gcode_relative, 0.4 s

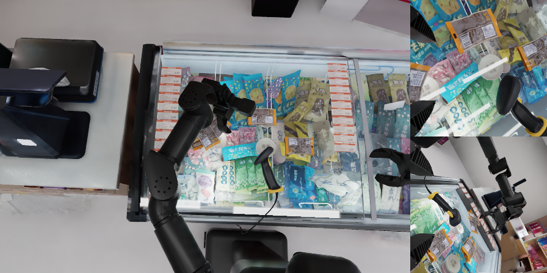R 386 -297 191, 8 98 -19, 88 -16 -45, 86. L 553 148 77, -17 -37 -91, -90 43 -1, 86. Camera 237 247 1078, 24 1 -97, 4 -100 0

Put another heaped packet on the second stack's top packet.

T1 G91 G1 X0.0 Y0.0 Z0.0 A0.0 B0.0 C0.0 S86.0
T2 G91 G1 X-31.3 Y87.5 Z6.9 A4.4 B-1.0 C-16.7 S85.7
